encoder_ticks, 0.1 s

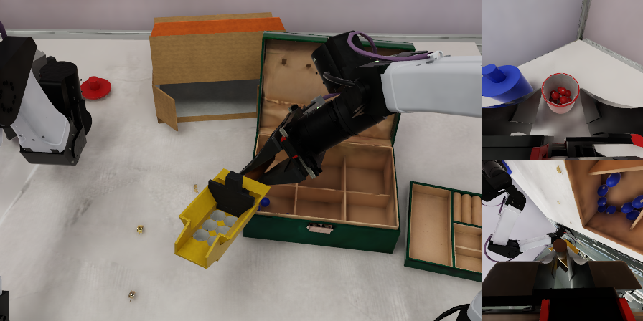R joints 27 96 61 -29 -46 64, 242 -20 133, -5 78 -62, -45 -57 -68, 18. L joints -6 132 59 63 -54 -9, 501 408 34, 62 78 -10, 78 -62 1, 81. Camera -246 -5 699, 67 0 -74, 1 -100 1
2350,3143,2745,1719,1527,2775,18,1983,3552,2720,2761,1430,1946,81

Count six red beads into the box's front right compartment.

2350,3143,2745,1719,1527,2775,5,1981,3555,2720,2768,1428,1953,48
